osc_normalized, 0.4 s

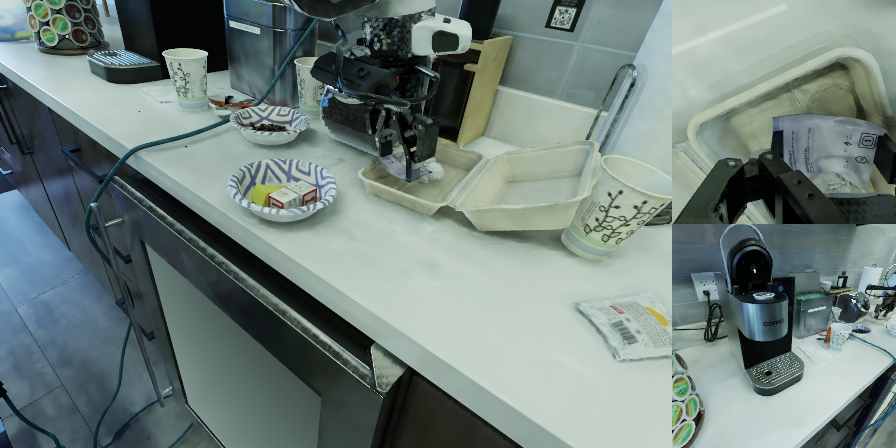R 696 -413 42, 16 -10 -98, 32 95 -4, 64. Camera 218 -685 302, 64 52 -57, 67 -74 7

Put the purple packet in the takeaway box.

[0.026, -0.067, -0.090, 0.001, -0.004, -0.013, 0.45]
